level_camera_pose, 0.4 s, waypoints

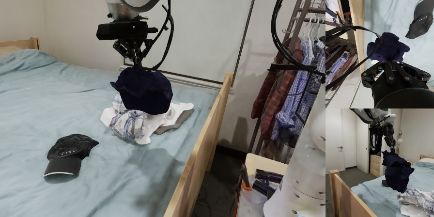R -71 173 726, 20 90 38, -98 15 15, 9. Camera 581, 4 42 91, 100 -9 0
R482543432520590538402515515009

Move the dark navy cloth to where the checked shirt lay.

R477583416522590539403515520000
